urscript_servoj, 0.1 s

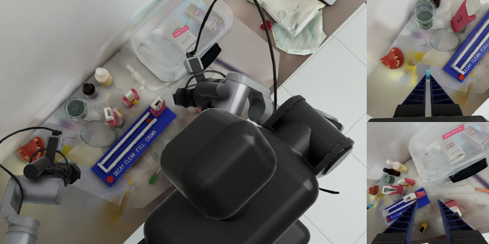R joints 4 -21 18 -145 -9 92 -36, 303 -167 140, 55 10 -83, -34 -88 -33, 54. L joints -51 70 -65 -102 71 49 90, 387 229 83, 23 -25 -94, -75 -66 0, 12. Camera 55 67 1439, 14 -13 -98, -69 -72 0
servoj([0.0723, -0.3680, 0.3083, -2.5260, -0.1611, 1.6095, -0.6342]) # right
rq_move(121) # right
servoj([-0.8877, 1.2289, -1.1392, -1.7858, 1.2385, 0.8596, 1.5741]) # left
rq_move(227) # left

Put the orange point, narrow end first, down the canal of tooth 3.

servoj([0.0855, -0.3533, 0.1679, -2.5206, -0.2890, 1.6577, -0.5766]) # right
rq_move(135) # right
rq_move(255) # left
